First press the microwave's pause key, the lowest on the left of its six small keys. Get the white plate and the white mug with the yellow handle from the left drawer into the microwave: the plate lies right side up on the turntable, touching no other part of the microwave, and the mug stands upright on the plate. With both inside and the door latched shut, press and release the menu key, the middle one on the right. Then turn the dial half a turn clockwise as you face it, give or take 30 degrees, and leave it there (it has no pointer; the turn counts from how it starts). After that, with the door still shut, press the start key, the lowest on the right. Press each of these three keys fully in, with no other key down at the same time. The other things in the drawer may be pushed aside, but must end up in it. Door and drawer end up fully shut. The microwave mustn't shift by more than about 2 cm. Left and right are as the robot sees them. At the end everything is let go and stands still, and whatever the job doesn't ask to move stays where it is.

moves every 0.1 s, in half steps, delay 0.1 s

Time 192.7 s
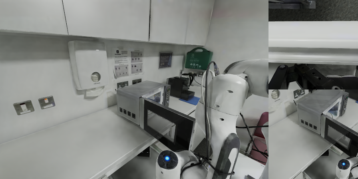C518 R531676321509600503422509438081e592518329

R485386522
R481356537
R479338548
R481330551
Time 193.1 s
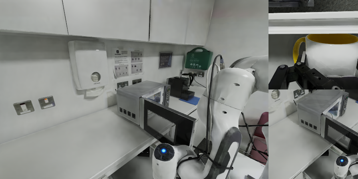C518 R526667324508600503421508439081e596514328

R485332549
R486336545
R498378527497496496490
R510416511495496497490
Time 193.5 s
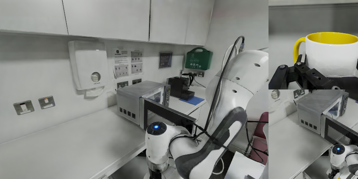C518 R520648332507600505421508439081e606508327

R520450499495496495490
R525468492495498495490
R523470492495498495490
R521470493495498495490
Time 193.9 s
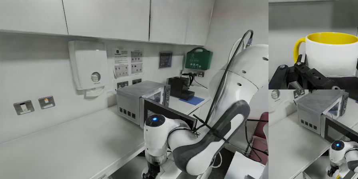C518 R519643334508600504421509439081e610506327

R519470495
R512474498
R508482501
R506492501
